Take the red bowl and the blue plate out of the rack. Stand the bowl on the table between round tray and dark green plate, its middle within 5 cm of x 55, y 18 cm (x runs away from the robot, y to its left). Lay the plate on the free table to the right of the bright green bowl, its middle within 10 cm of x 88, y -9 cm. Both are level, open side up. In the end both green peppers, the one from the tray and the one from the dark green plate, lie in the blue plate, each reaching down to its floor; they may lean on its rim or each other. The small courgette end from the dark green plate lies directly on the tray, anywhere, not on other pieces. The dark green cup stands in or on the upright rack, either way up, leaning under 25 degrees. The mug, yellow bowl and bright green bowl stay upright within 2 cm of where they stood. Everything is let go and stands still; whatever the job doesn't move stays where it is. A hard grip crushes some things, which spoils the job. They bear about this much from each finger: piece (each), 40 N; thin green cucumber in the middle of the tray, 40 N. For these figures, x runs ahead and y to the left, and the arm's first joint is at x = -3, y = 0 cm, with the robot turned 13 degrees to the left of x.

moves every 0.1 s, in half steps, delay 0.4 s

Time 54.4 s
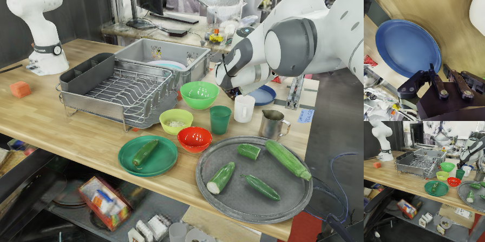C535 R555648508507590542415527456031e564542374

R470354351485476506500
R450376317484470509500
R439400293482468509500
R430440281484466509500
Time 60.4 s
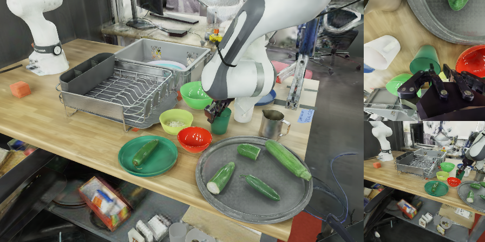C535 R525637448484594530433512427031e564498355

hold
hold
hold
hold
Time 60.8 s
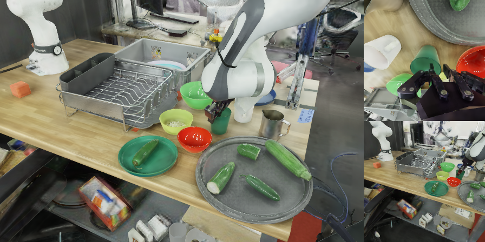C535 R525637448485594530433512427031e564498355

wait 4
R501498498499500498470
R501498498500500500470
R499498498500500500474
R499496498500500500483
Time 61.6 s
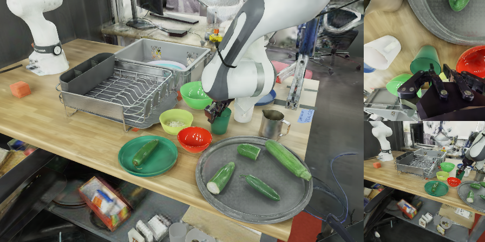C535 R525637448485594529433512427031e564498355

R499496498500500500491
R499496498500500500495
R499496498500500500495
R499498498500500500495
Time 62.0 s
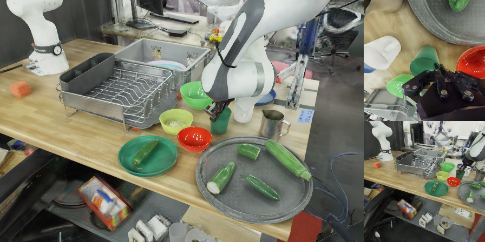C535 R525637448485594529433512427006e564498355

R499472498
R499448498
R492412500
R485384498
R449366502
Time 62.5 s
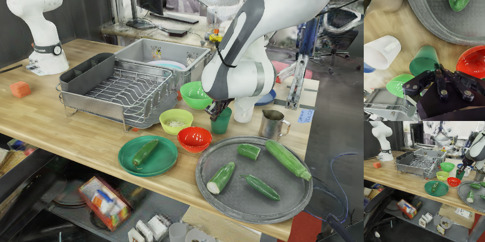C535 R525637448485594529433512427006e564496354

R417358506
R378372515
R354390527
R341416541
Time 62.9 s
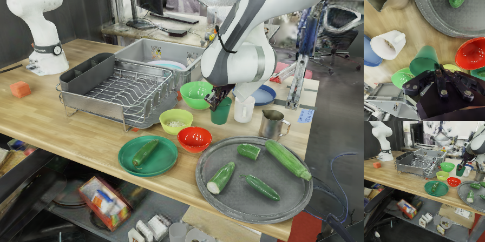C535 R523623450485594530433513427006e564491349

R334438551
R332452562
R326462570
R322480577
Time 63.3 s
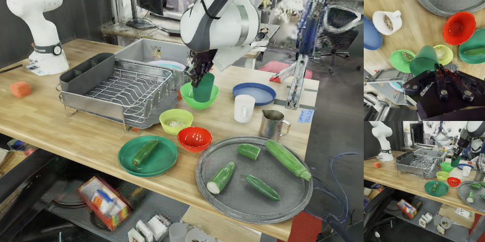C535 R503602451485594529433512427006e559486341

R315494581
R329542580
R343586578
R384632569
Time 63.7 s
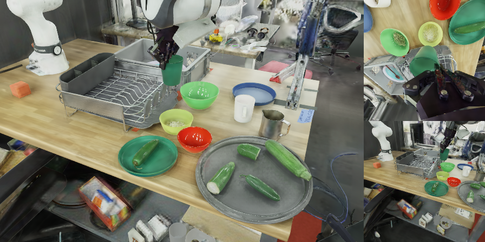C535 R477590455485595529433512427006e549492343

R419656559
R455656549
R476642542
R485614535505500503495
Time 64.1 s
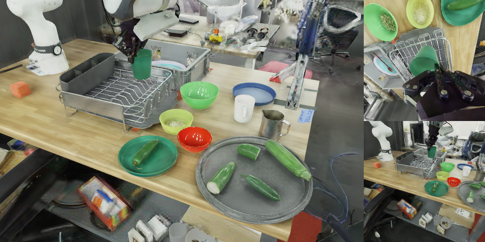C535 R454593461485595528433511427006e538506350

R488594530505500503495
R488574524505500505495
R487560522505498505495
R491544519505498505495
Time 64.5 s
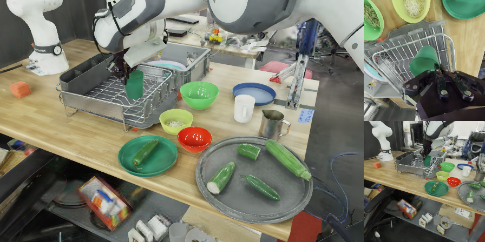C535 R450614464487595527433512427006e532522355

R493534519505498503495
R494528516505500503495
R494524516505500503495
R495526514
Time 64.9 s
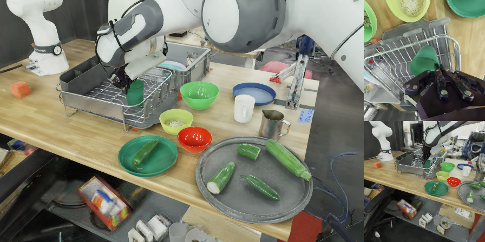C535 R450620465487595527433512427006e531527357

R497528513
R497526511
R498520509
R498508507
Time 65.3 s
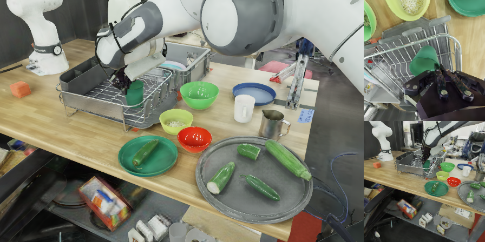C535 R449621466486595528433512427006e530529357

R497498503
hold
hold
hold
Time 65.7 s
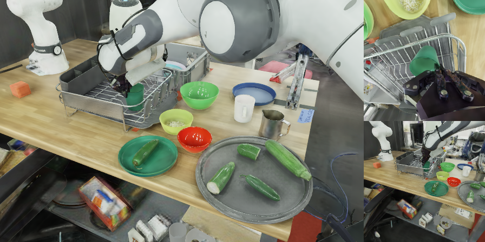C535 R449624467486594530433513427006e530531358

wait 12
R503498497500500500525
R503498497500500500525
R503500497500500500523
R503500497498500501514
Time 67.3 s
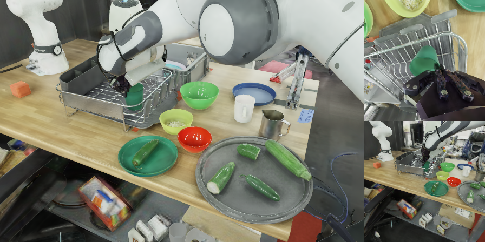C535 R448624467485594530433513427006e530532358

R503502495498500501505
R503504495
R506490492
R507474488
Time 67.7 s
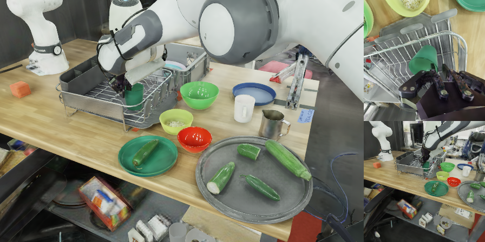C535 R448623468485594530433513427031e530531358

R511446480
R514424474
R522424444501518502500
R529436417501534504500
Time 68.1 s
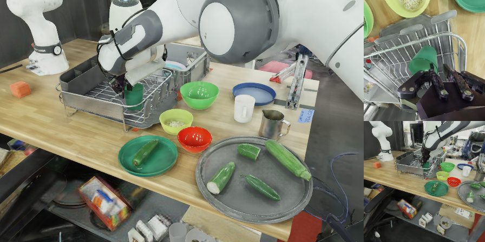C535 R449623467485594530433513427030e530529357

R534468397504552505500
R536494387505562505500
R537516386506568507528
R535526391508568508528
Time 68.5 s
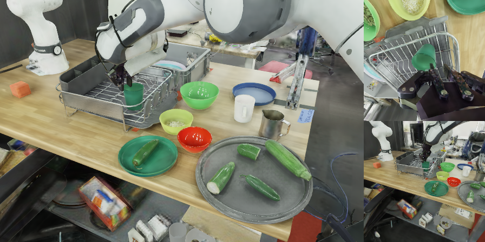C535 R450613463486594531428512432030e531519353

R532530396508568508525
R527532401509568510516
R522532405509568510508
R517532408511568509500
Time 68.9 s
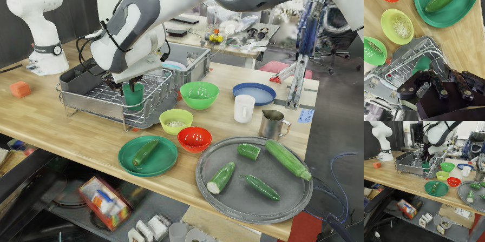C535 R455614447496594535409511460042e528506341

R513532411511566509500
R509534412511566509500
R508536415510564508500
R508538417508564508500
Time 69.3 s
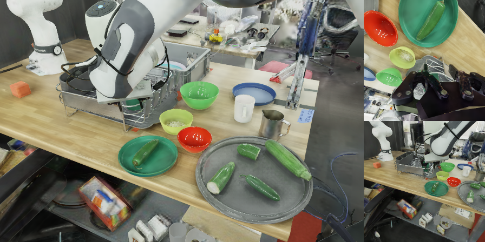C535 R461621430508593537400508502059e522502329

R504538431508552506500
R499540442505540505500
R494538469505522503500
R489538489505510503500
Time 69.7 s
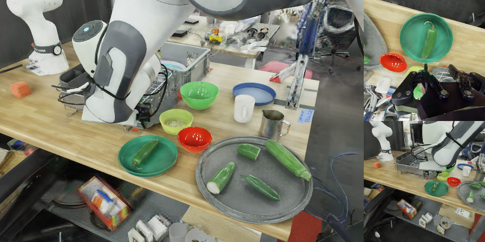C535 R465626418516592536406504533059e518501321

R482526503
R475516509
R468508511
R465506509504496505500
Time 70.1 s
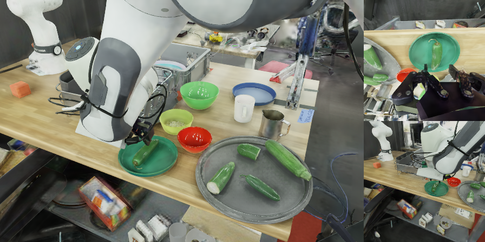C535 R468632410522591534413502549059e516501316

R463504508504496505500
R463506508503496503500
R467506509
R474506509
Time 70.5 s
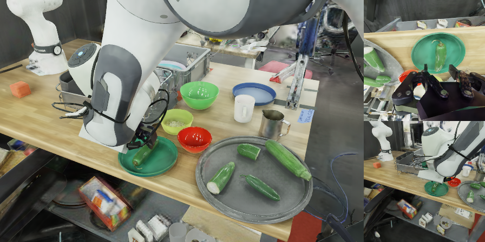C535 R470633410523591534414503551059e515502316

R484504509
R492502508
R500500506
R503498503
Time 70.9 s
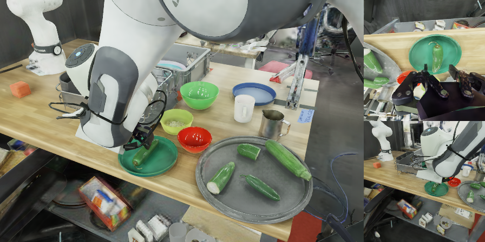C535 R466633410521591535413501550059e514503316

R504496499
R503496497
R503498497
R503498495
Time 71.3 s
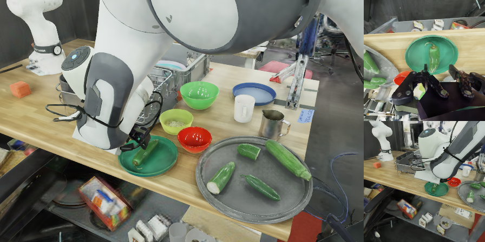C535 R465634411521591536413500550059e513505316

R503498495
R503498497
R503498497
R503498495
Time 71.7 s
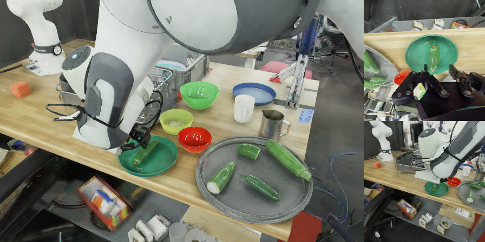C535 R465634411521591536413501549059e513505316

R503498497
R503498497
R503498497
R503498497
R503498497
R506516507498498501500
R507536519498494501500
R512556528498492501500
R511574534501490502500
R507580533503490503500
R501580533503492503500
R498570523503496503500
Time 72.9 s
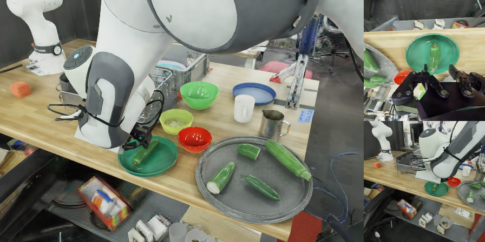C535 R467635412521591535412502548059e513506317

R495558518
R490542515
R485528512
R483522513
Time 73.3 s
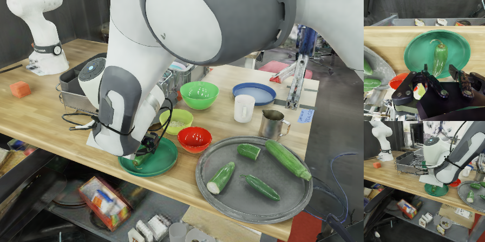C535 R471645416520591535411502546059e512510320

R482518511
R482518511
R484518511
R488518509
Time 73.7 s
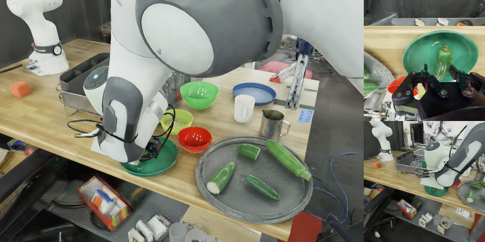C535 R471647416521591535411502545059e511512321

R492514508
R495510505
R497502503
hold
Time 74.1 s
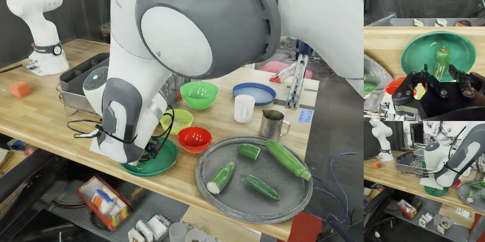C535 R470649417519591536411501545059e510513322

R499496498
R501496498
R503496497
R503498497
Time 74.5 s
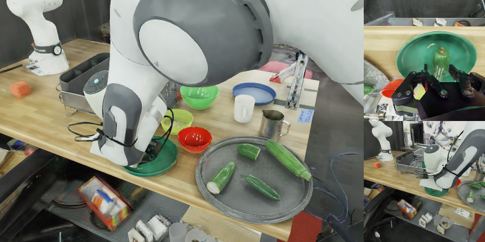C535 R469650418519591537410500544059e510515323

R503498497
R503498497
R503498497
R503498497
R503498497
R503498497
R503498497
R503498497
R503498497
R503498497
R503496497499500498460
R503496497500500500460
R501496498500500500460
R501496498500500500460
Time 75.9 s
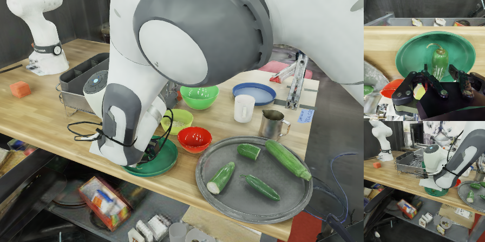C535 R469650418518591537411500545059e510515323

R501498498500498500464
R499498498500498500465
R499498498500498500465
R498498499500498500465
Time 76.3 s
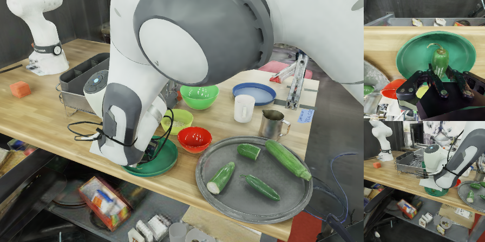C535 R469650418518591537411500545036e510515323

R498476501
R498454501
R506422509
R521396517
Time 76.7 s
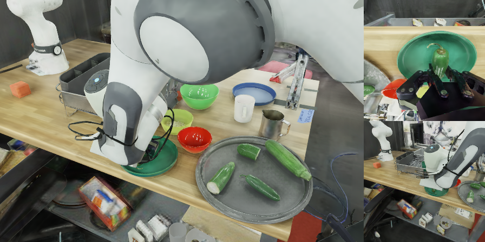C535 R470650417519591536411500545036e510514323

R558392546500494494490
R590398573500490494490
R618424598502486493490
R635448615503484495490
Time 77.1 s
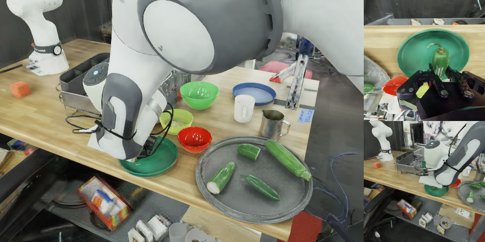C535 R469642419517592536411498545036e513510323

R638466626503482497490
R635478629503480497490
R628482629503478497490
R620484627504478499490
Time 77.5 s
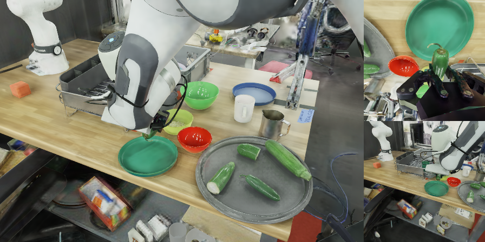C535 R483629431517591538409500542036e520502326

R614484629504478499490
R611482634506478498490
R611482640506478498490
R612484644506478498490
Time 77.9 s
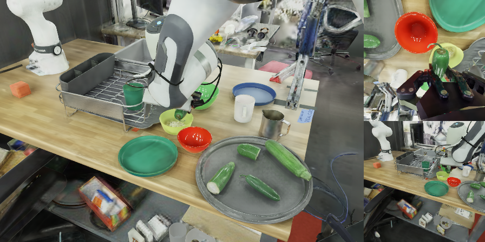C535 R505626450515591540406500535035e529500336

R613488648506478498490
R613492650506480498490
R614500653506480498490
R614508653506480498490
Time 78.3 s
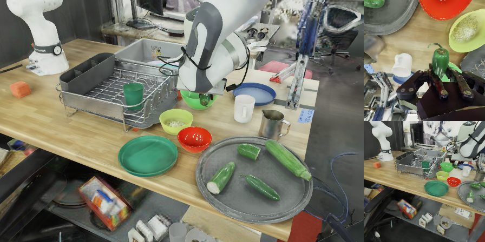C535 R524622467511590542404500527035e541501347

R614522653504482499490
R616534651503482497490
R605560641502484499490
R594584632502486499490
